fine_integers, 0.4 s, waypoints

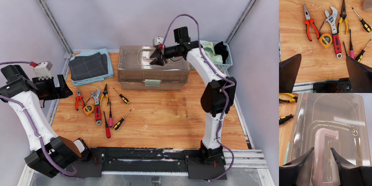R 461 -33 229, 10 92 -39, 96 2 29, 32. L 237 392 245, 66 -15 -74, 1 -98 20, 88. Camera -114 12 854, 50 2 -86, 2 -100 -2
46074,-3293,22885,-13869,-17254,-12371,3178,23727,39168,24452,27642,1142,10313,8780

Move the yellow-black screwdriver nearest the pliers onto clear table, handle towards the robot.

44800,-6659,30401,-16926,-15728,-14089,3152,23734,39147,24468,27634,1137,10318,8780
